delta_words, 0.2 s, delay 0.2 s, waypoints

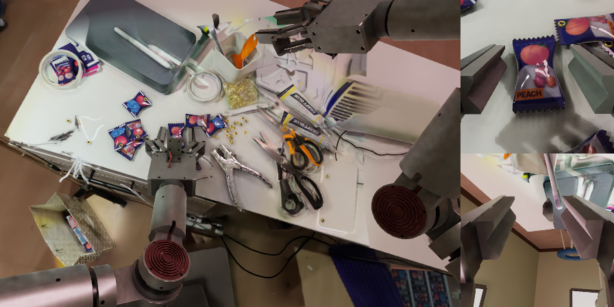R 141 405 345, -44 75 49, -65 11 -75, 39. L -23 626 214, -1 68 74, 100 0 0, 52. Camera 640, 15 95 26, 99 -16 0

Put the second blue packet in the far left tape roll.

R left 2 down 2 near 3 tipaway 0 open 1 L near 2 cw 1 close 1
